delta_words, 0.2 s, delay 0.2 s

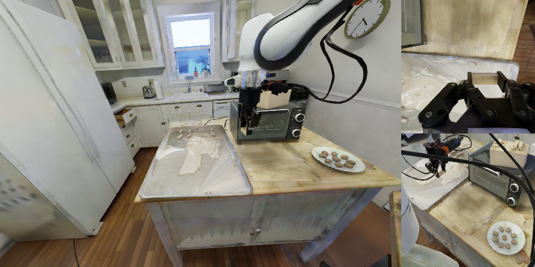R 170 235 455, 0 100 -1, 14 -1 -99, 48. Camera 428, -3 47 88, 100 7 0

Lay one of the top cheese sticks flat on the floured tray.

R left 44 down 47 near 35 cw 2 close 39
